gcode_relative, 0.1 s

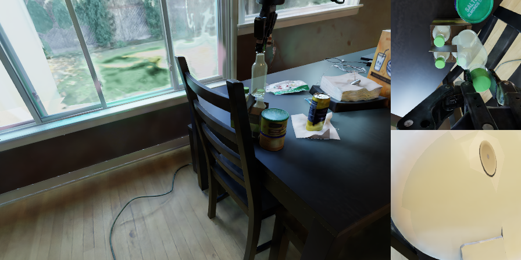R 638 -76 335, 10 9 -99, -52 85 2, 26. Camera 98 393 491, 78 -33 -54, -43 -90 -9

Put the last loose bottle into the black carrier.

G91 G1 X0.5 Y0.0 Z-10.8 A0.3 B-0.2 C0.0 S0.1
